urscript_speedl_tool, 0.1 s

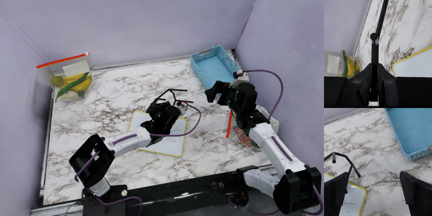R 236 758 493, -27 37 89, 93 35 14, 89. L -45 820 461, -5 39 92, 42 84 -34, 12. Camera 971, -1 88 48, 100 1 0

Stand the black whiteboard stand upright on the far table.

speedl(in_tool([0.000, 0.000, 0.000, 0.00, 0.00, 0.00]), a=5) # right
rq_move(0) # right
speedl(in_tool([-0.008, -0.006, 0.076, -0.13, -0.16, -0.65]), a=5) # left
rq_move(255) # left
